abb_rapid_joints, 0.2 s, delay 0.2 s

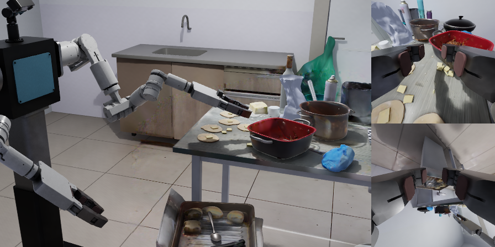R joints 119 -84 80 111 36 -99 -17, 554 -258 -63, 44 51 -74, -70 71 8, 53. L joints -121 -93 121 -92 40 80 -51, 859 493 136, 82 40 -40, 43 -90 -3, 58. Torso joints 342. Base. Head 20 57. Camera 1318 -1266 734, -38 86 -34, 92 40 0
T_ROB_R: MoveAbsJ [119.0,-84.1,79.9,110.7,36.0,-99.1,-16.7], vmax, fine, tool0;
T_ROB_R: g_MoveTo 53.1;
T_ROB_L: MoveAbsJ [-120.9,-92.8,121.0,-92.5,40.0,79.9,-50.8], vmax, fine, tool0;
T_ROB_L: g_MoveTo 57.9;
Set_torso [341.9];
Set_base [0.0,0.0,0.0];
Set_head [20.1,57.2];

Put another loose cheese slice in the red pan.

T_ROB_R: g_MoveTo 57.9;
T_ROB_L: MoveAbsJ [-104.7,-87.4,120.7,-103.1,48.7,75.1,-57.0], vmax, fine, tool0;
T_ROB_L: g_MoveTo 58.8;
Set_head [20.0,57.1];
